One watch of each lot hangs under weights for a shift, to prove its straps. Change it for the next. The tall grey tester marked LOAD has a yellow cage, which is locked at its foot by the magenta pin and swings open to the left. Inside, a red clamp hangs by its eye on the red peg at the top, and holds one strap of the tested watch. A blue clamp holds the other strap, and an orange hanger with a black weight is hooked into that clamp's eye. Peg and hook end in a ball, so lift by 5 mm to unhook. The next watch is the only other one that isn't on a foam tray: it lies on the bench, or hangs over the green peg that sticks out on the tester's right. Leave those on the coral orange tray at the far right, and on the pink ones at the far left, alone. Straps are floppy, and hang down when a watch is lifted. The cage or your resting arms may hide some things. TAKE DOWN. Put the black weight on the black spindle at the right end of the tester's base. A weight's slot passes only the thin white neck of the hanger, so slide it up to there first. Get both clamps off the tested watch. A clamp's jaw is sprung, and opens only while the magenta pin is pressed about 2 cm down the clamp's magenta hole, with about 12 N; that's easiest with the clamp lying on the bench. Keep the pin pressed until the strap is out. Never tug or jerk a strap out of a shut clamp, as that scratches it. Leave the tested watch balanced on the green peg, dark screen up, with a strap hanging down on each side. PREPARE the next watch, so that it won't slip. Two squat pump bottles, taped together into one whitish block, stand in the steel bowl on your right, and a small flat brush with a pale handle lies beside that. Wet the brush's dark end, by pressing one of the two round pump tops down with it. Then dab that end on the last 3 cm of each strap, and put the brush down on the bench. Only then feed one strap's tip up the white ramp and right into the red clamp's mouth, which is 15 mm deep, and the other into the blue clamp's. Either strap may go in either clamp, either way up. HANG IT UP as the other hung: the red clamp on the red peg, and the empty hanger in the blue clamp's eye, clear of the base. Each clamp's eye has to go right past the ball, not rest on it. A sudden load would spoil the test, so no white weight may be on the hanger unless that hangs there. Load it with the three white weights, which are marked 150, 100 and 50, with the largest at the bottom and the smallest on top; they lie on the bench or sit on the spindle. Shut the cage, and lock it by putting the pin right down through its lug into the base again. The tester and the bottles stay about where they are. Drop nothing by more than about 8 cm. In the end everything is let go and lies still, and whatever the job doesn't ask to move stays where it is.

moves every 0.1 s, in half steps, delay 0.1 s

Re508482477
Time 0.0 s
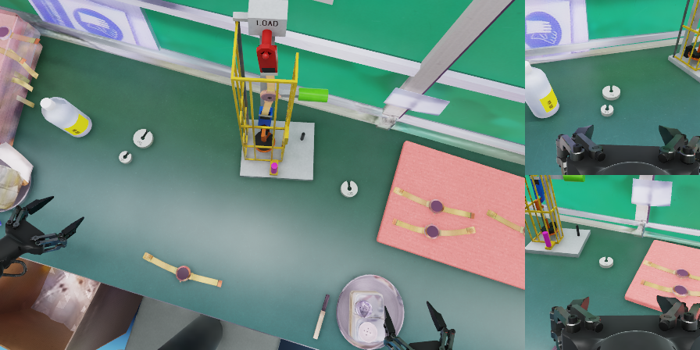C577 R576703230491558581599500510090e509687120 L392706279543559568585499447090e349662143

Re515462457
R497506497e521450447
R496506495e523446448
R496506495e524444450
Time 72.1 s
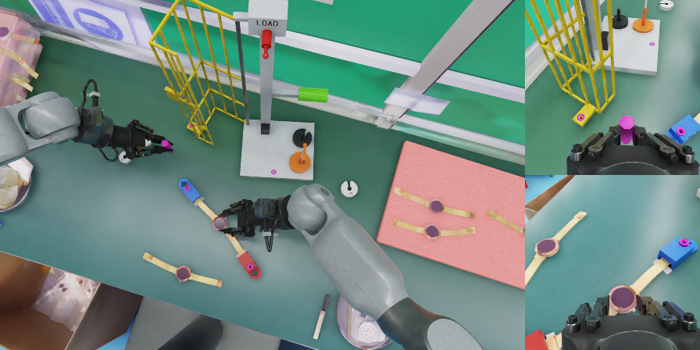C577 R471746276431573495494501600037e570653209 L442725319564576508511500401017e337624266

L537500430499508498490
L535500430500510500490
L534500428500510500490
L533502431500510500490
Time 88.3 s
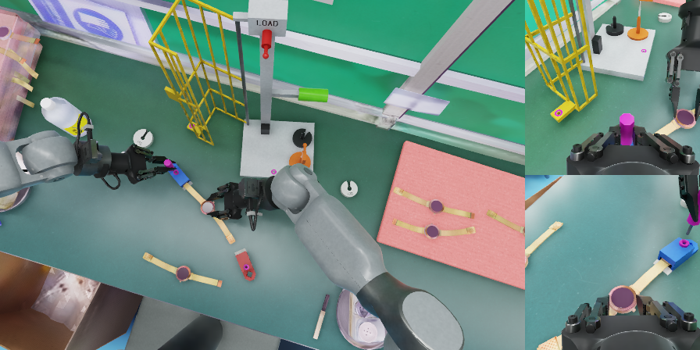C577 R462745286432573495494501600037e562655219 L444729308571569516521501402017e332625260

L493534498
L490530494
L488530493
L485536490497500505490
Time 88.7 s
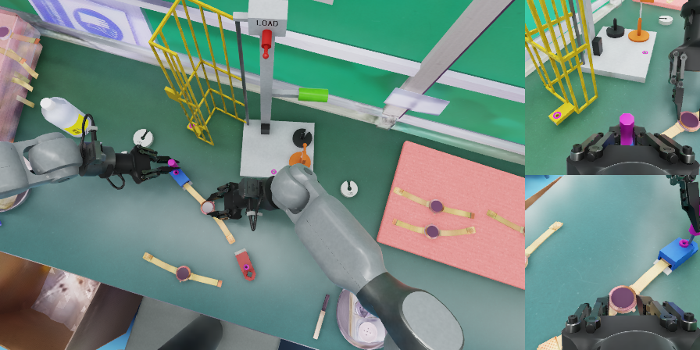C577 R462745286432573495494501600037e562655219 L446731309573567516521501402017e333627262

L480540489498500507490
L480538487495500505490
L479536485495500505490
L477540485496498507490
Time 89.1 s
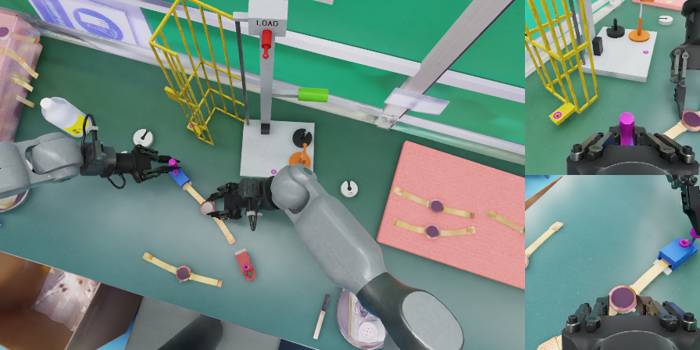C577 R462745286432573495494501600037e562655219 L446732310573566516520502402017e334627262

L477546485496498507490
L475550484496498507490
L473552485494498510490
L469552484494498510490
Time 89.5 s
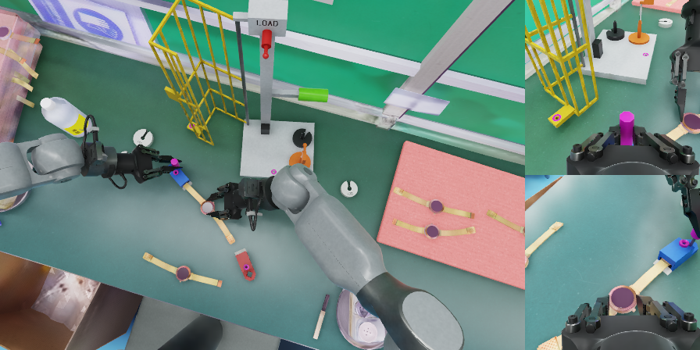C577 R462745286432573495494501600037e562655219 L447733310575564517520502402017e334628262

L466550482495498512490e496514495
L464550483495498512490
L464548483493498512490
L464548481493498512490
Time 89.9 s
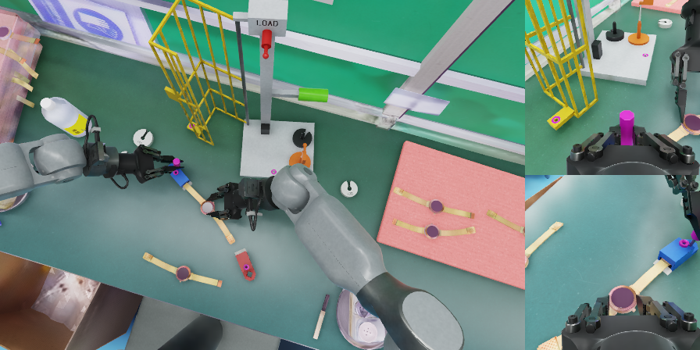C577 R462745286432573495494501600037e562655219 L448733310575564517519503402017e334629262

L464548481493498512490
L464548481493498512490
L464548483495498512490
L464548483494498510490
L467536486495498505490
L470524489496498499490
L473514493496498495490
L482504495498498492490
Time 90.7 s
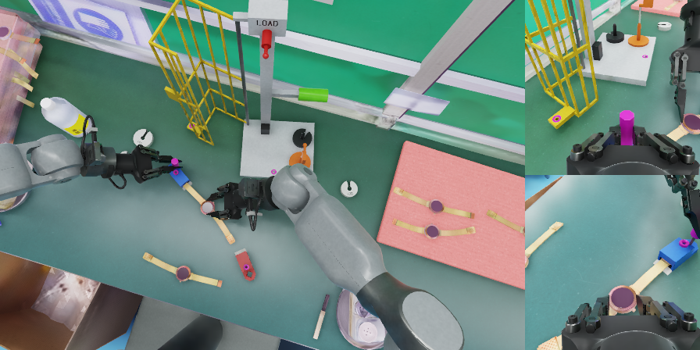C577 R462745286432573495494501600037e562655219 L446733310577562517520502402017e333629261

L493494496500498492490
L506476500501500487490
L507480494501500489490
L503492487502500491490
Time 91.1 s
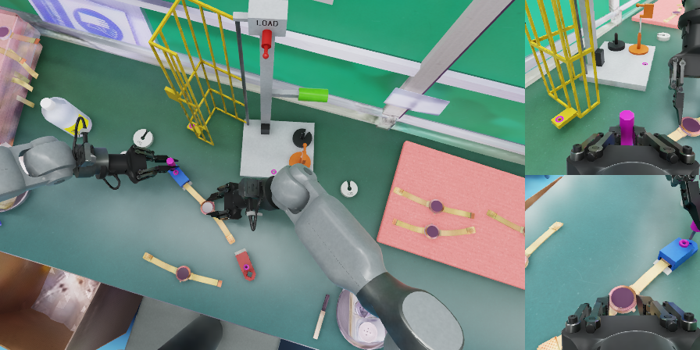C577 R462745286432573495494501600037e562655219 L445731310580557517520501402017e331630259

L502500485
L502504491
L501504496
L501504496
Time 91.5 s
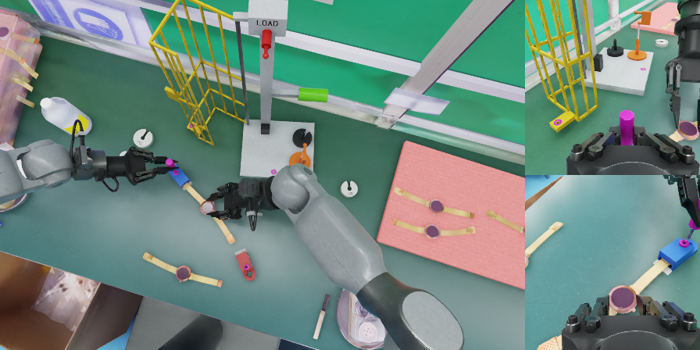C577 R462745286432573495494501600037e562655219 L445729309582554518520501402017e330630258

L501504496
L501504496
L501502496
hold
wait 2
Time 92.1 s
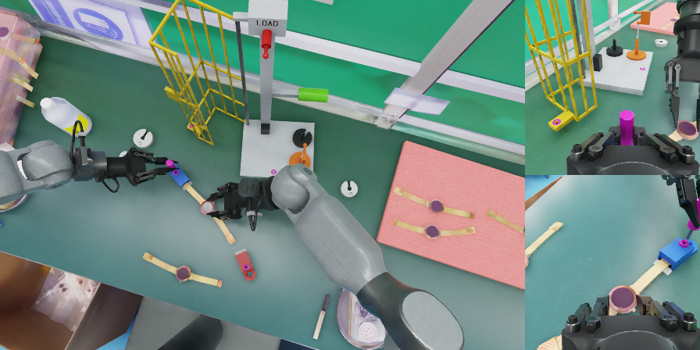C577 R462745286432573495494501600037e562655219 L445730308582554518520501402017e331630258

hold
L499504498
L499506496
L499514496
L500520500
L498524501
L496522501
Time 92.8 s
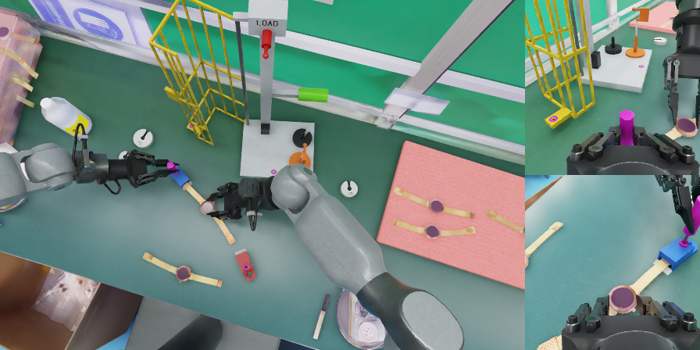C577 R462745286432573495494501600037e562655219 L445732308583553517520501402017e331631259

L493520498
L488520495
L488516495
L488520495
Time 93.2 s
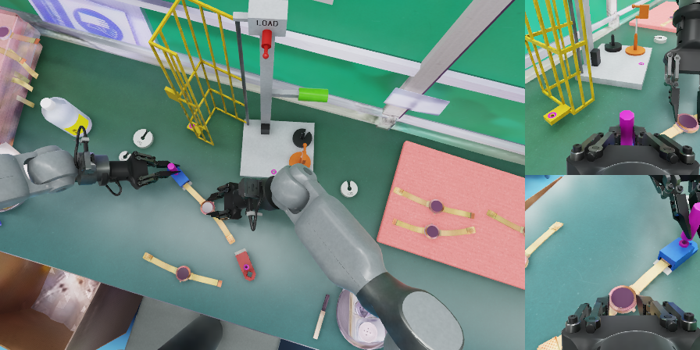C577 R462745286432573495494501600037e562655219 L445734307583552518520501402017e332632259

L488526495
L486530494
L488524493
L487526491
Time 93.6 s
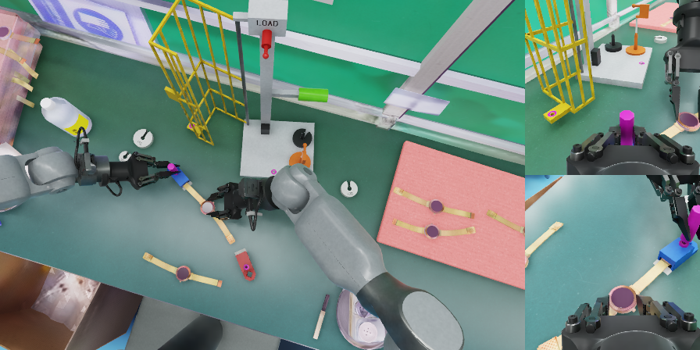C577 R462745286432573495494501600037e562655219 L445735308584552518520502402017e332633259

L485530492497500505490
L485532492497500505490
L485532490497500505490
L485530490496500507490
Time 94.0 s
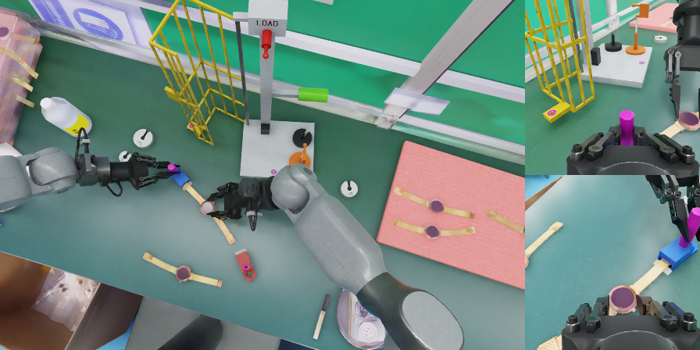C577 R462745286432573495494501600037e562655219 L445736308584551518520502402017e333634260

L485530490496498507490
L483530490496498507490e498510494
L483530490496500507490
L483530490496500507490
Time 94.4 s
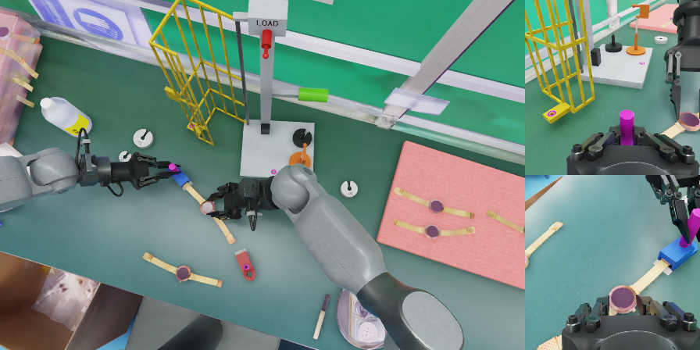C577 R462745286432573495494501600037e562655219 L445736308584551518520502402017e333634259

L483530490496498507490
L483530490496498507490
L483530490496500507490
R509500489 L482530488496500507490
R519500480 L482530488496498507490
R528502474 L483530490496498507490
